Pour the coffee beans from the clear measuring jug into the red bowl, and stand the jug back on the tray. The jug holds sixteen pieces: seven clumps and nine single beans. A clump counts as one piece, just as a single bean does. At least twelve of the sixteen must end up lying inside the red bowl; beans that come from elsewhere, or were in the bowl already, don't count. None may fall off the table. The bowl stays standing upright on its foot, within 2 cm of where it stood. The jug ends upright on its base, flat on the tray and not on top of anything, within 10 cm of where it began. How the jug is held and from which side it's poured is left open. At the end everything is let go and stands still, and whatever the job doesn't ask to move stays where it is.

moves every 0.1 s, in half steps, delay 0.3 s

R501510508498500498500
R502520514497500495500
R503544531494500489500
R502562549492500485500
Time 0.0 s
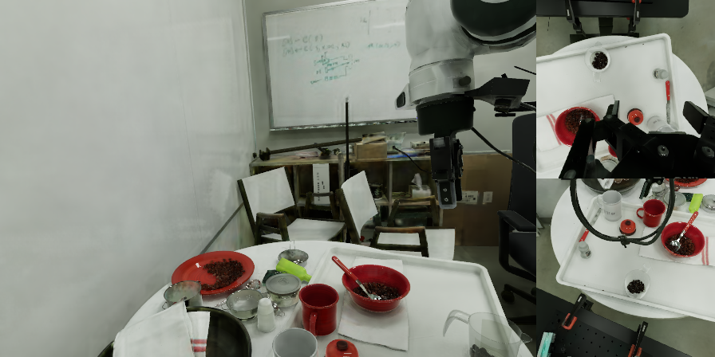C513 R574545369502598479440484421083e664438319

R499564557492500485500
R495570566491500480500
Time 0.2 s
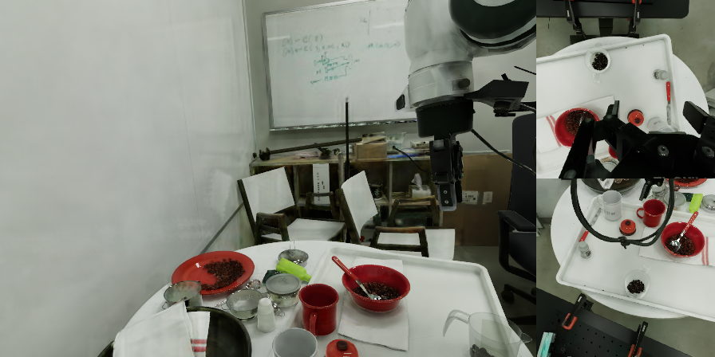C513 R574546369503598478440484422083e663438320

R495574570491498478500
R494578572490498476500
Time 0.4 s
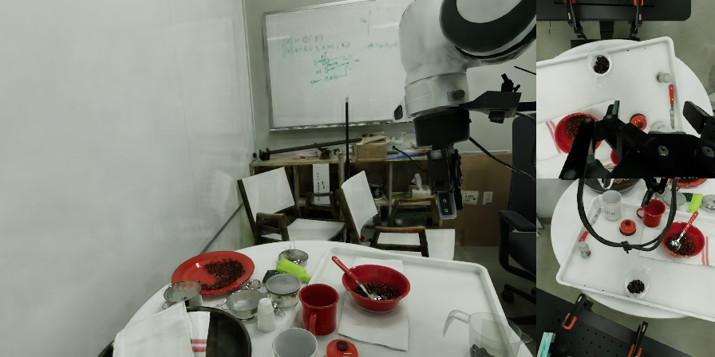C513 R576551370506597476439485422083e659438322

R499582569488498474500
R501584567486498471500
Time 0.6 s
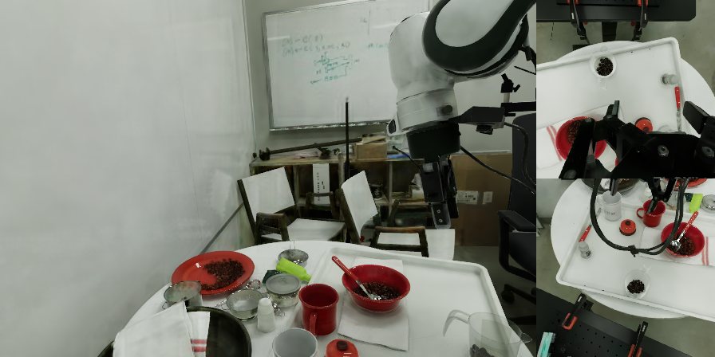C513 R576556374510596474438485423083e654438326

R504582565485498469500
R506582562483498467500
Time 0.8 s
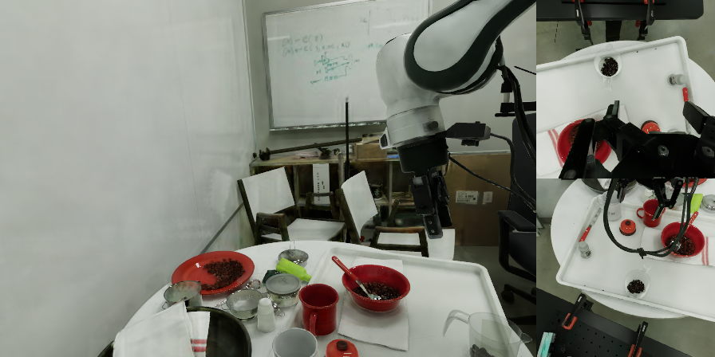C513 R576562378515595472437487423083e647440331

R507584560481498467500
R507582556481498467500
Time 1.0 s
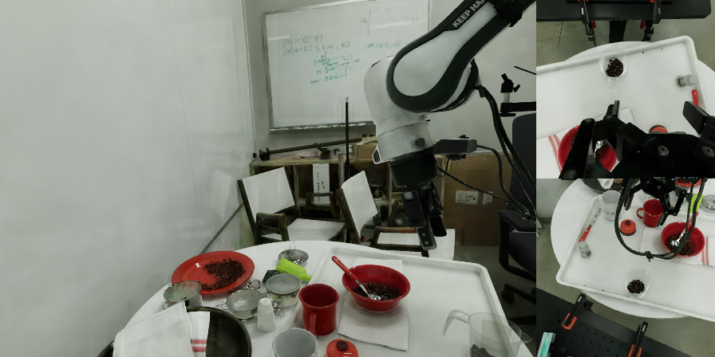C513 R576569382520593469436489424083e639443337

R508582550479498464500
R509576542481498465500
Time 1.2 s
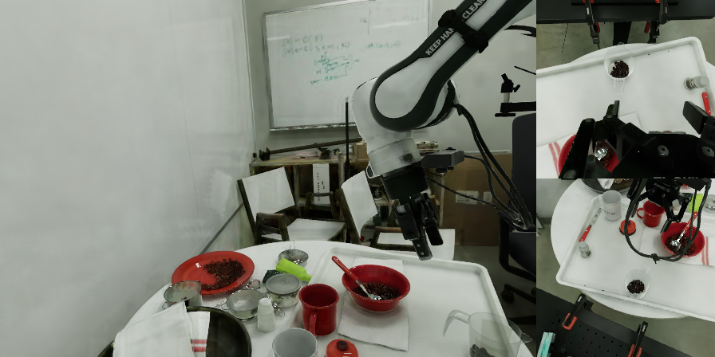C513 R577575385527590466436490424083e632447342

R506568537483498467500
R503548531488500474500
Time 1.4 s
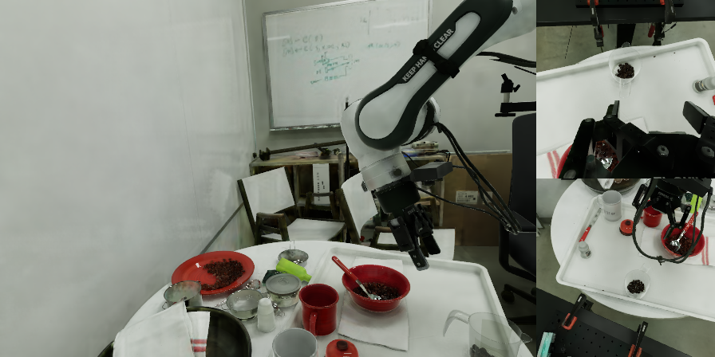C513 R578582387533586462435492425083e625452348

R504536525490500476500
R505524521490500476500
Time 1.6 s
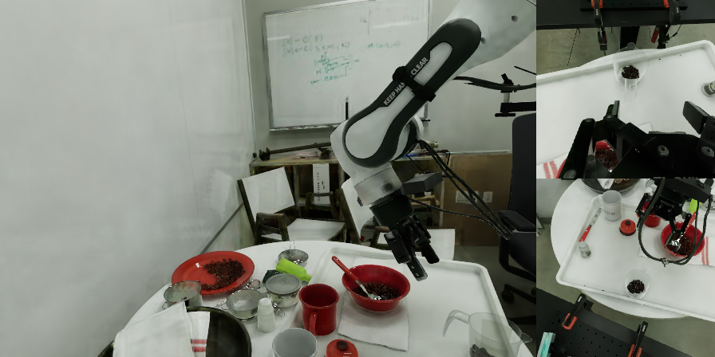C513 R579588389540581458435493425083e619458352

R505518517491502478500
R505516517493502479500
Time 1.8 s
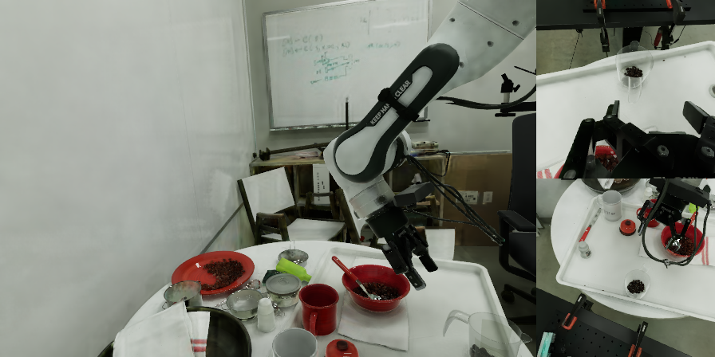C513 R580593390545578455435494425083e615464356

R506516515495502481500
R506512515497502483500
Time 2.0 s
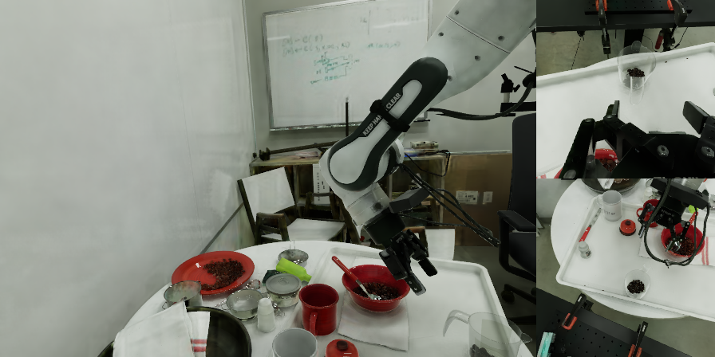C513 R580595391548574453435495424083e612468358

R506512513497502483500
R506510511495502483500
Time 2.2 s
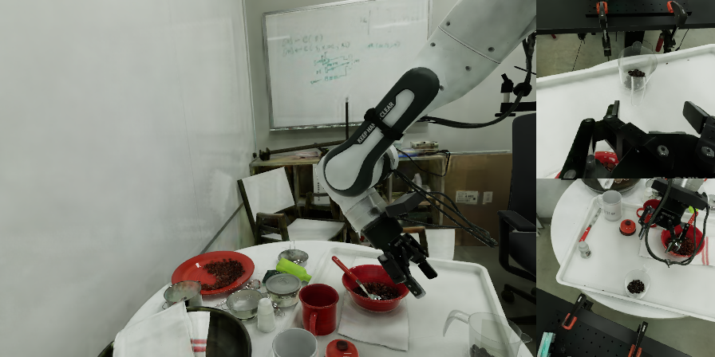C513 R581597391551572452434496425083e610471359

R506506511496502485500
R504502511498500488500
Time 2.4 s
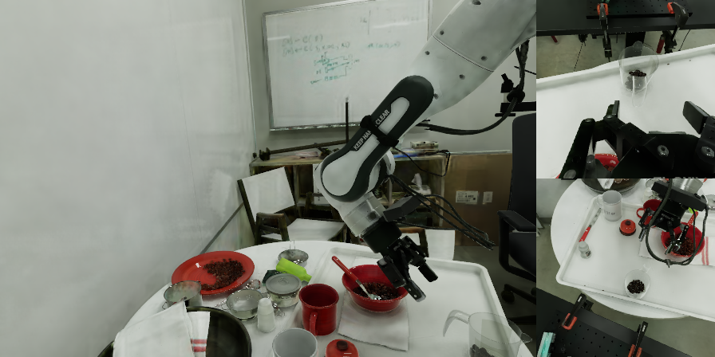C513 R581598391552570451434497425083e609473360

R504498513500500490500
R502494512499500492500
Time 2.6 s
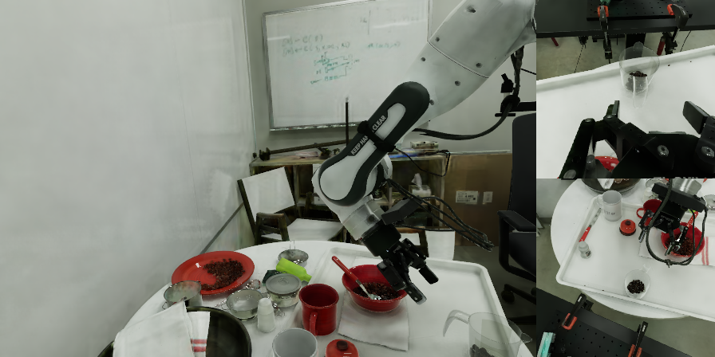C513 R582600391554568450434497425083e608475361

R502490511501502492500
R502490511501502492500
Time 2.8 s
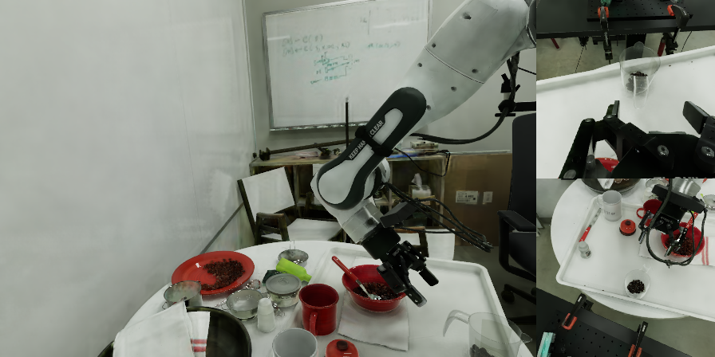C513 R582601391555566450434497425083e607477362

R500492510
R501498506
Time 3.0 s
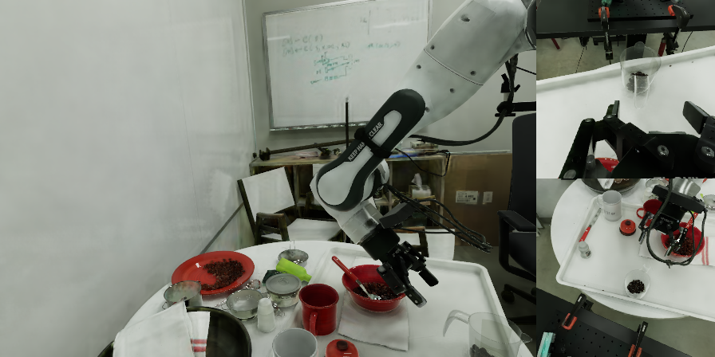C513 R582601391556566450434498425083e607477362

hold
hold
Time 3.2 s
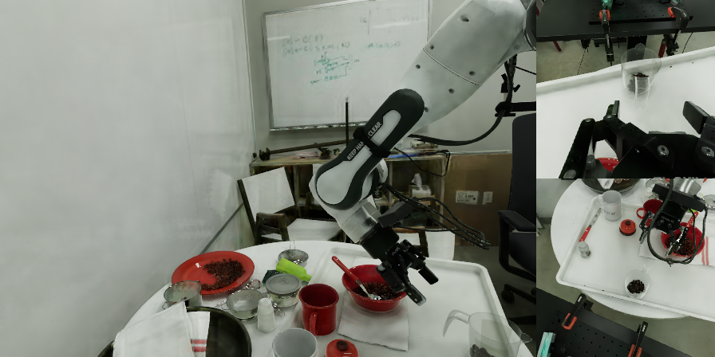C513 R582600391557565450434499425083e607478362

hold
hold
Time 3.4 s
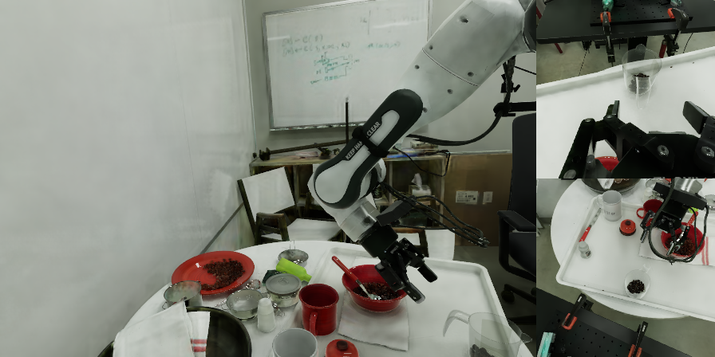C513 R582599392557565450434500425083e606478363

hold
hold
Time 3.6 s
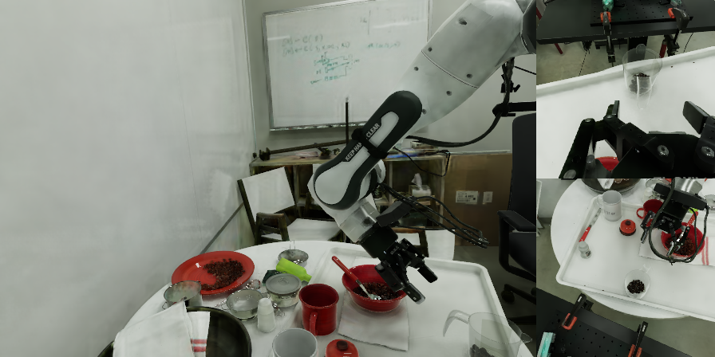C513 R582600392557564449434500425083e606479363

hold
hold
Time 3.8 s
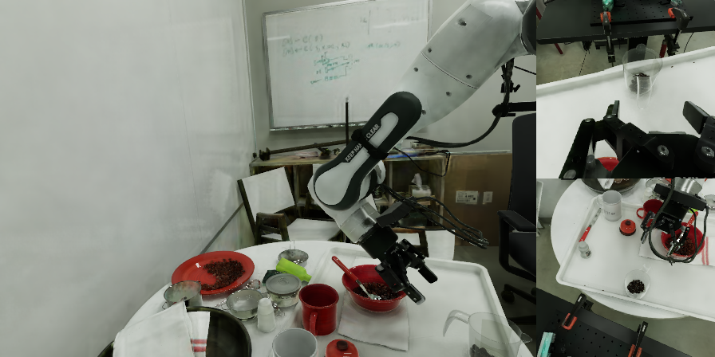C513 R582600392557564449434500425083e606479363

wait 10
R516516486
R532534475500502502500
R547550463500504502500
R554562454
R547552461501504504500
R534538467501504504500
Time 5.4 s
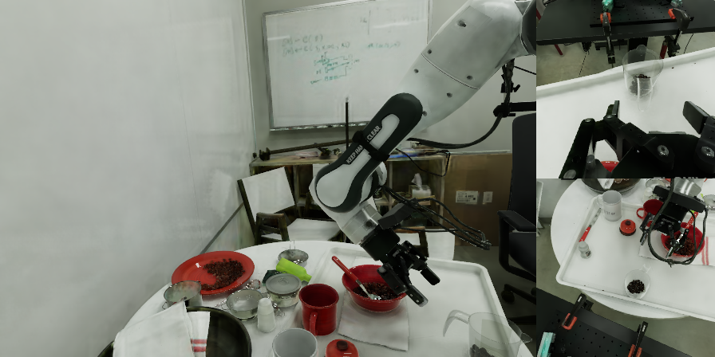C513 R584602391558564449433501425083e606479363

R520522479501504506500
R508512485503504507500
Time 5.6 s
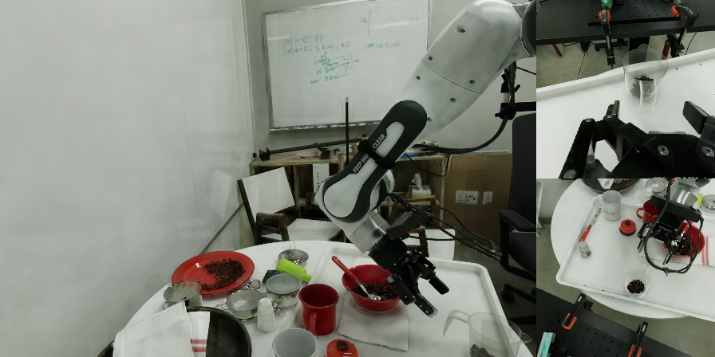C513 R588606388558563449433501426083e606479363

R504508490503504507500
R501506492503504507500
